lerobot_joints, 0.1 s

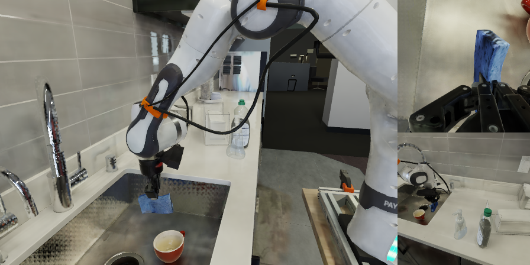R joints 2 46 -13 -105 17 148 -33, 604 -129 -52, -4 -2 -100, -19 98 -1, 4. Camera 287 548 427, 23 -93 -30, -97 -24 0
{"j1.pos": 1.9, "j2.pos": 45.9, "j3.pos": -13.4, "j4.pos": -104.9, "j5.pos": 16.8, "j6.pos": 148.2, "j7.pos": -33.5, "grip.pos": 5}

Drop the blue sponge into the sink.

{"j1.pos": -0.1, "j2.pos": 51.3, "j3.pos": -11.3, "j4.pos": -100.8, "j5.pos": 18.8, "j6.pos": 151.5, "j7.pos": -33.8, "grip.pos": 0}
